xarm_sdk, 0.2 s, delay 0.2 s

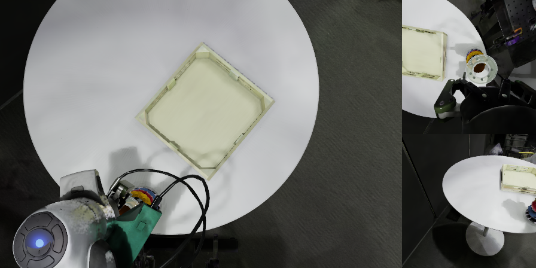R 403 107 213, 0 -3 -100, -87 50 -2, 82. Camera 496 -78 963, 12 0 -99, 4 -100 0
arm.set_servo_cartesian([403.2, 107.3, 212.7, -179.0, -1.4, -119.8])
arm.set_gripper_position(791)

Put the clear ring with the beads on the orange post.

arm.set_servo_cartesian([407.1, 104.4, 191.3, -179.2, -1.5, -119.7])
arm.set_gripper_position(402)
